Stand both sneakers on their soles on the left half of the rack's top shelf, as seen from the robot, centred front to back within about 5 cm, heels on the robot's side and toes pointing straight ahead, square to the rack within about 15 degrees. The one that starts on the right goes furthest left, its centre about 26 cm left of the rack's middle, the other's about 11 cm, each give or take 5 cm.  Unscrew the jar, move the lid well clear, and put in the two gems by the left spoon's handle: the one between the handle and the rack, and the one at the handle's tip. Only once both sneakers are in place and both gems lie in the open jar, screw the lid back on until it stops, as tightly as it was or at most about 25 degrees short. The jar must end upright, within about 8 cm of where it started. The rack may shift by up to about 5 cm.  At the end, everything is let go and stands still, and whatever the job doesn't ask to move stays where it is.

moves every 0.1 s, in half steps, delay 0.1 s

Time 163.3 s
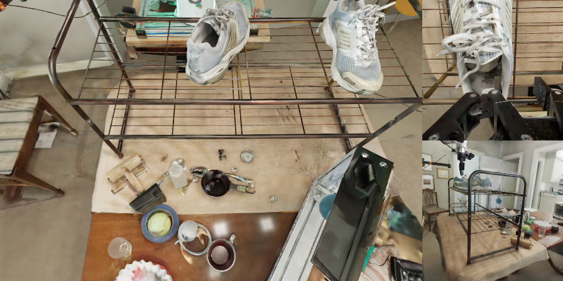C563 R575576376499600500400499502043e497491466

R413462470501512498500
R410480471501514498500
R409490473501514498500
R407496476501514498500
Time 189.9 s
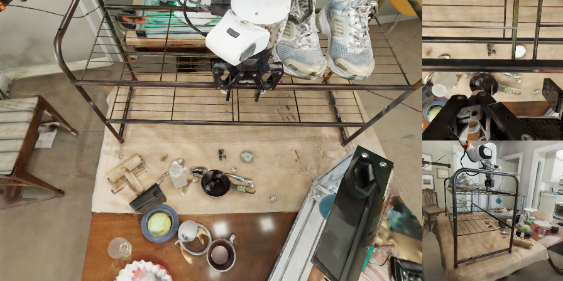C563 R519611332499600500600501497063e491499439

R469530416501538498500
R464532424501548498500
R460534427501552498500
R459532428499552497500
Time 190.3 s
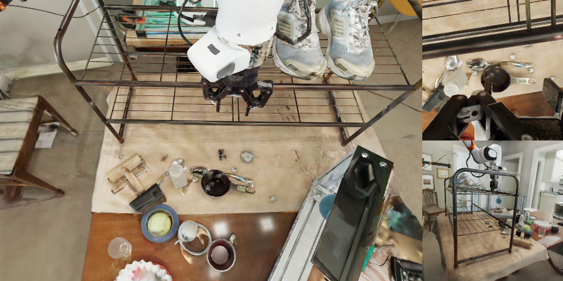C563 R514613325499600500598501479063e490502433

R461532429499554497500
R461534429499554497500
R462536428498554496500
R460536427497554498500
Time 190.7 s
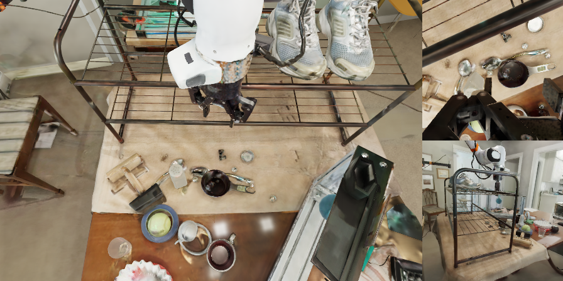C563 R506617321499600501589502454063e489504430

R461538425497554498500
R461538425497554498500
R463540423497554498500
R460544424495556497500
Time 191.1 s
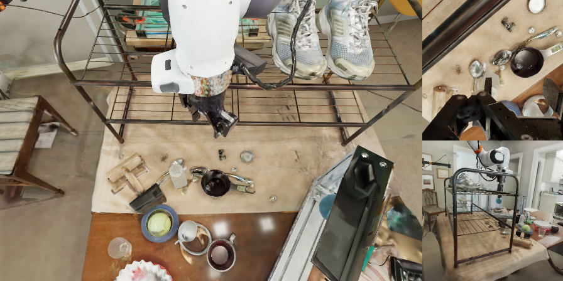C563 R499620318499600502574502433063e488507426

R457550425495556497500
R455558428496554500500
R454564430496554500500
R452576433496554500500
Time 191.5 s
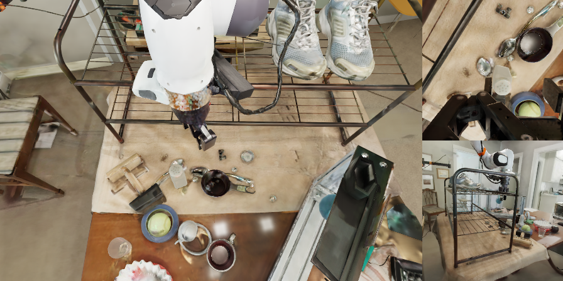C563 R491625314500600502553502415063e487510422

R451588435496552500500
R464572440496538500500
R468576445496532500500
R475572449496528500500
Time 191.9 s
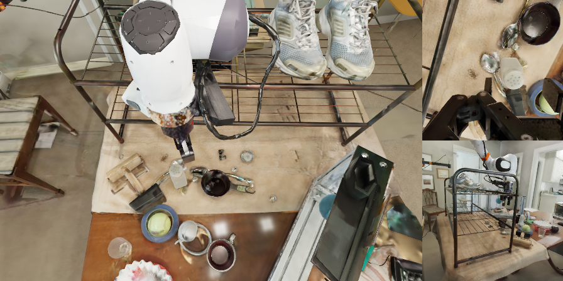C563 R484634312500600502532502405063e486515418

R475570452496526500500
R474566454496524500500
R480556455496518500500
R483550455496516500500
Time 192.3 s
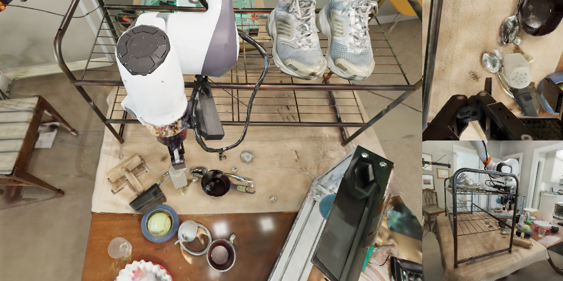C563 R480641311500600503520503402063e486518415

R487544457496514500500
R488540455495512501500
R487540457495510501500
R488540458496510500500
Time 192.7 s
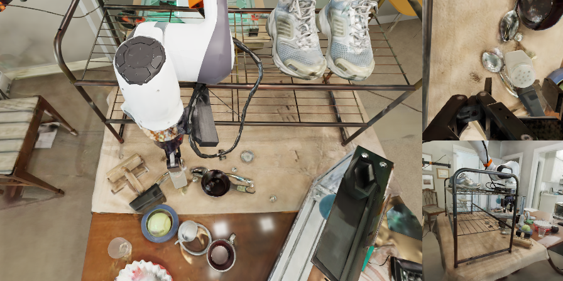C563 R478645311500600503514503401063e486520413

R488540458496510500500
R488540458496510500500
R491536457496506500500
R493530458496504500500
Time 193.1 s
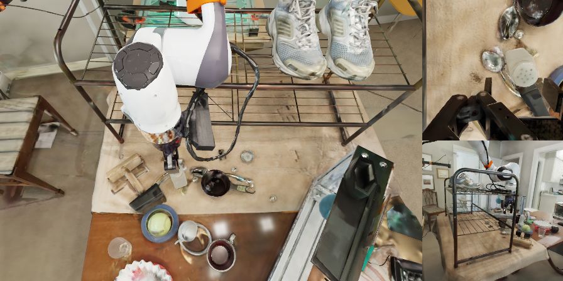C563 R477647311500600503511503401063e486521412

R496526457496504500500
R496524457496504500500
R497522458496502500500
R496524460
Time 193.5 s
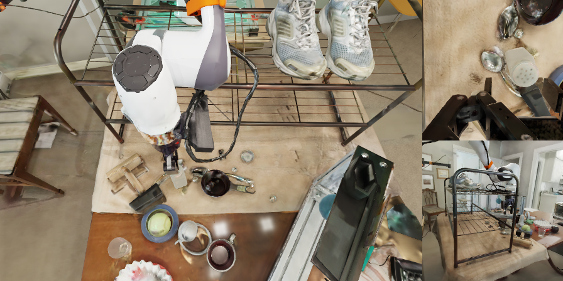C563 R477648310500600503510503401063e486522412

R497522463
R496516467
R497508475
R499498483
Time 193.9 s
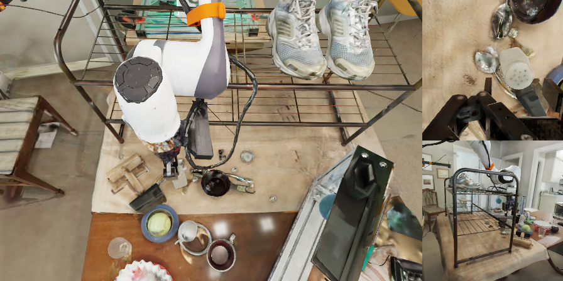C563 R477651307500600502509502400063e486525409

R498492492
R500490500
R500492504
R500496507
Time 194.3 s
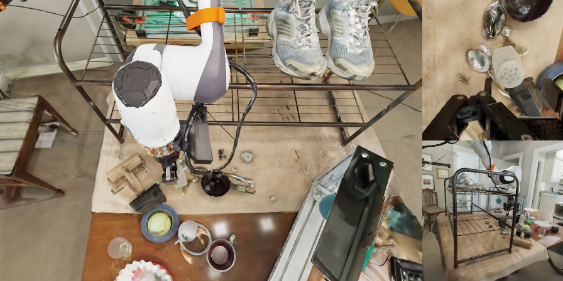C563 R476651305500600500509500400063e485527408

R502496508
R502496508
R502496508
R502496508
R502496508
R502496508
R501514510
R499530509
R498540508
R497534501
R497536493
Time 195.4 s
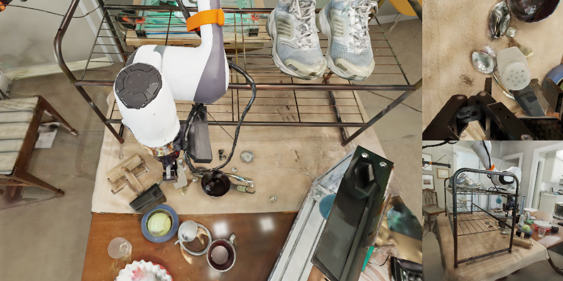C563 R476653307500600502509502400063e485527408

R497536489
R498538487
R499538486
R499538486
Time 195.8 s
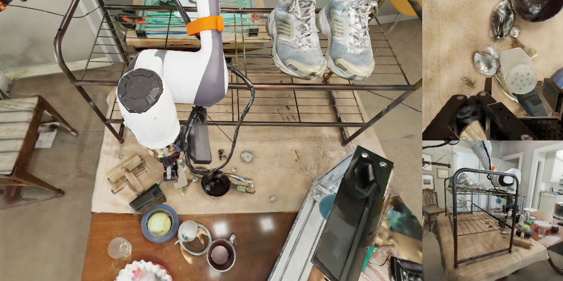C563 R476656308500600503509503400063e485528407

R500536484
R500534484
R499528483495498501500
R500522481493498500500
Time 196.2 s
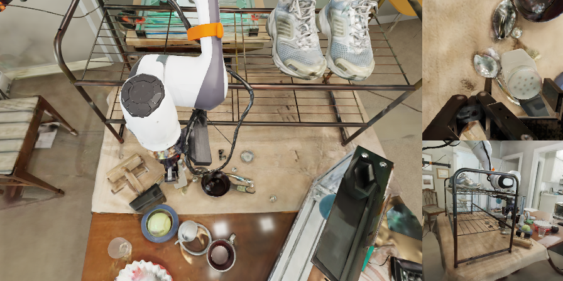C563 R476659308500600503508503400063e485530407

R500518481
R500516484
R501516487
R501516487
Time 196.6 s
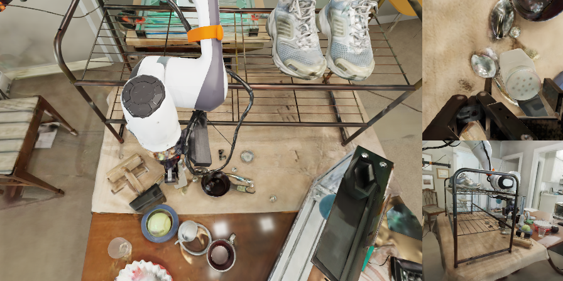C563 R476660307500600501508502400063e485530406

R502514489
R502510492
R501504494
R500500496
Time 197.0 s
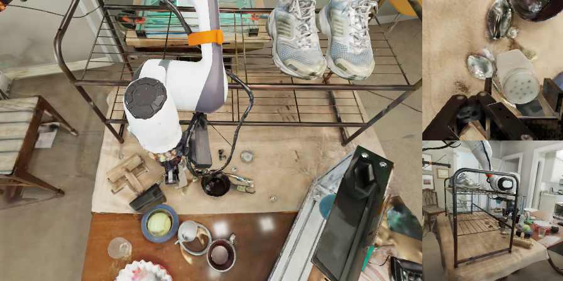C563 R476662306500600500509500400063e485531406

R499496495
R500496496
R499498497
hold
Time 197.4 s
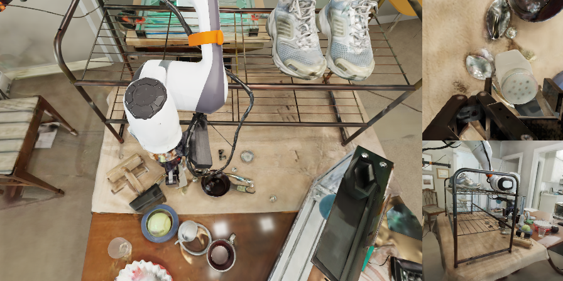C563 R476662306500600499509499400063e485531405

hold
hold
R500500500503500499460
R500500500503500499460
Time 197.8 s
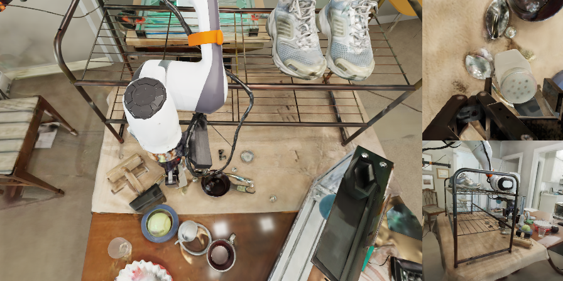C563 R476662306500600499509499400062e485532405

R500500500503500499460
R501500503503500499460
R501500503503500499460
R501500503502500501460
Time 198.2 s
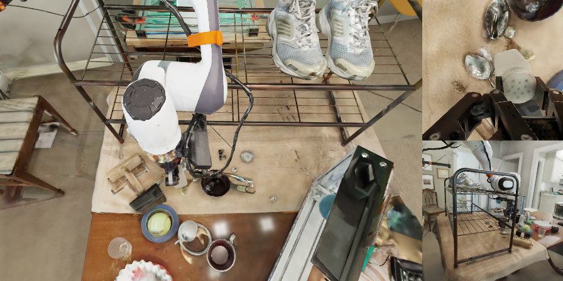C563 R476662305500600500509500400040e485532405

R501500503500500500460
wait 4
R501506503
R501510503
R501510503
R501510503
R501510503
R501510503
R501510503
R501510503
R501510503500460500490
R501510503500420500490
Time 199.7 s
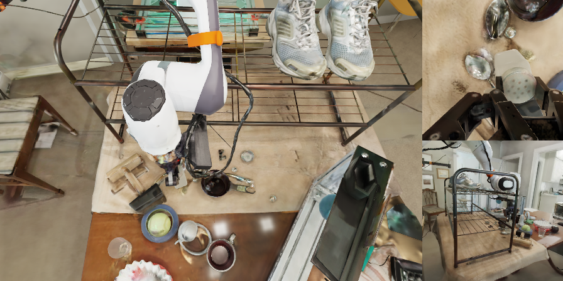C563 R476662305500600500511500401040e485532405

R501510503500390500490
R500510504499376502490
R500510504501370503490
R498510503501366503490
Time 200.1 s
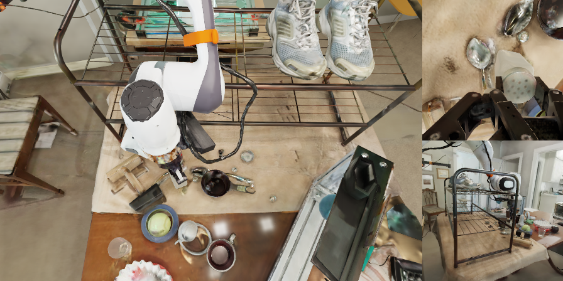C563 R476662305501600500559499419040e481532405

R498510503501364503490
R498510503501364503490
R496510502501364503490
R495510504501364503490
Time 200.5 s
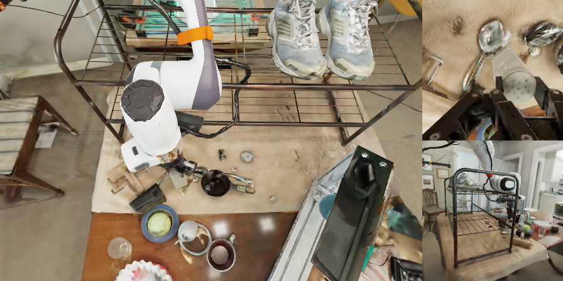C563 R476662305501600500597499476040e476532406

R495498504501404503490
R493486503502444504490
R491470504501472505490
R492454502501486505490
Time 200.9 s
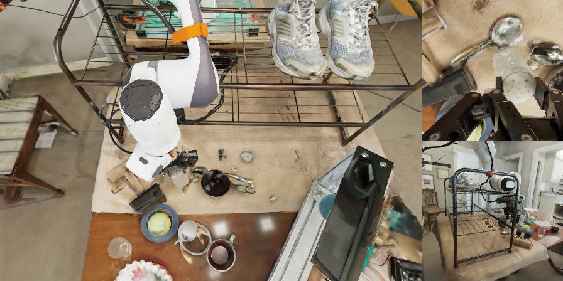C563 R477662306503600500598497521040e472533406

R490438501501492505490
R487422502500496507490
R483426501500496507490
R485440502500498507490
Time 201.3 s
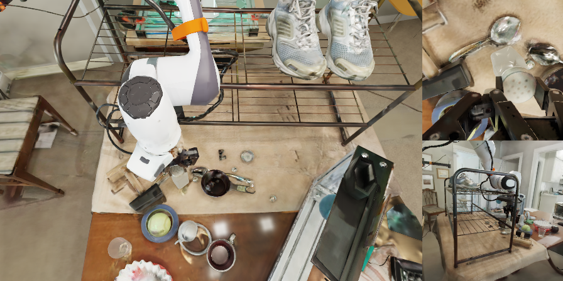C563 R478659305503600500597497525040e472532407

R485454505500498507490
R486466508501498505490
R486470508501498505490
R486470508501498505490
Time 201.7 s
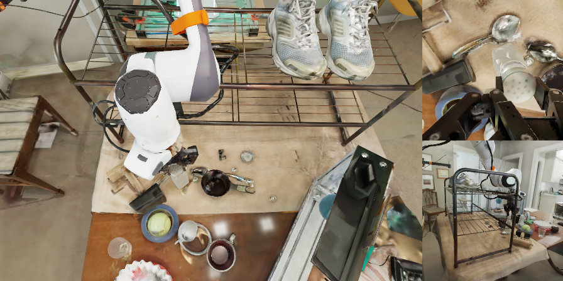C563 R477656305503600500597498525040e472530408

R487472506501498505490
R491476506
R494486506
R500496504
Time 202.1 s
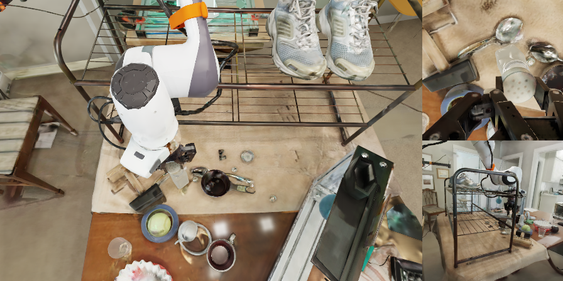C563 R476652305501600500596499526040e472528409

R501504503
R500506500
R501506498
R500504496
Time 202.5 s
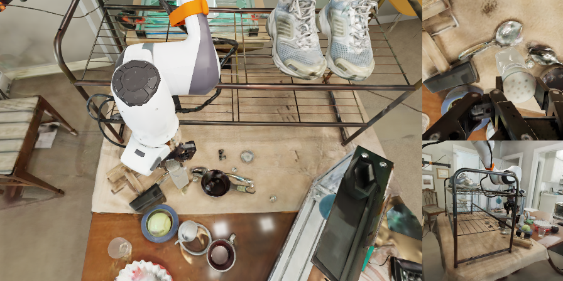C563 R476652306500600501596500527040e473527410

R500502496
R500502496
R500502496
R500502496
R501502494
R511478497497504501490
R520454498497508501490
R536414503497512501490
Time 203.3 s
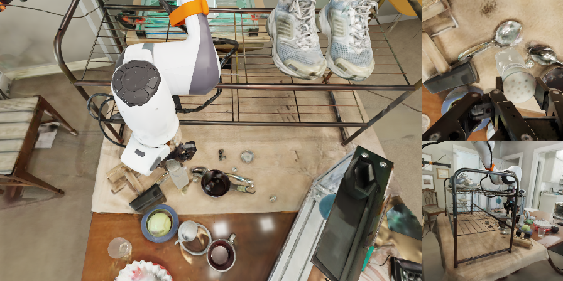C563 R476651306500600501597500526040e473526410

R548382513500514500490
R561362530502514501490
R573354542504516500490
R582360557505516499490
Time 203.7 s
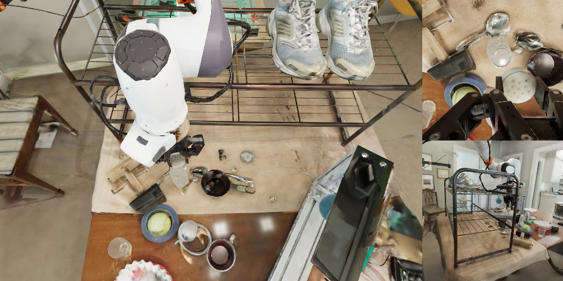C563 R482636305499600498598501519040e476520414

R589368566504516498490
R593380573504514498490
R595386579504514498490
R594388583504512498490
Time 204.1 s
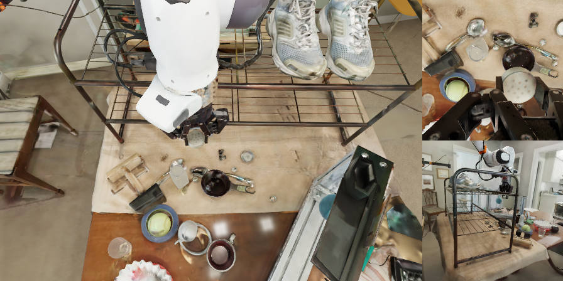C563 R495617310499600498599501512040e481510423

R594390583504512498490
R581408589505512496490
R568428593503510495490
R557446595504510493490
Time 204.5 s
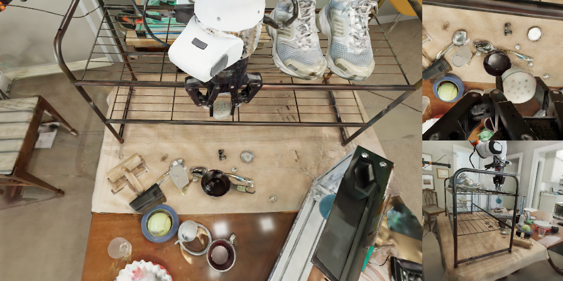C563 R509602320499600499600501507040e486502434

R536466576503508495490
R527480582504506493490
R526490591502506492490
R528496604502506489490
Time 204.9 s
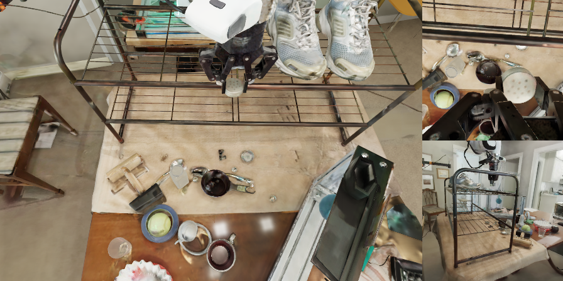C563 R514597330500600500600500503040e488497443

R524494583501504491490
R523494585498504492490
R523496589496504491490
R528498597497504489490
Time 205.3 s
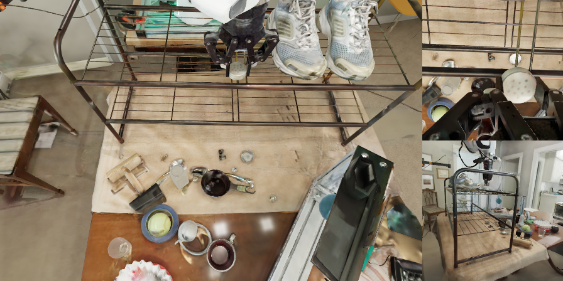C563 R517597342503600502600497501040e490493452

R522496579496504491490
R519504573496502491490
R518510563496502491490
R518516555496500491490
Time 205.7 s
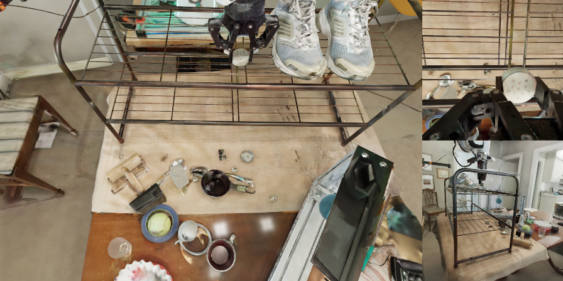C563 R519598353505600502600495498040e491491462

R517516548496500491490
R516510535495498492490
R514510523495498492490
R513510513497496493490
